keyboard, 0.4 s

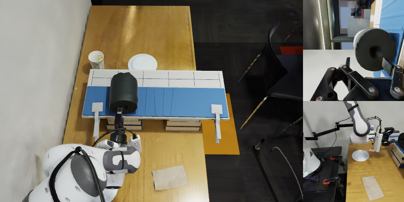R -140 1103 673, 4 0 100, 1 100 0, 78. Camera 1369, 0 83 56, 100 0 0

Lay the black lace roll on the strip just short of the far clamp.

> a1 f4 w26 x1
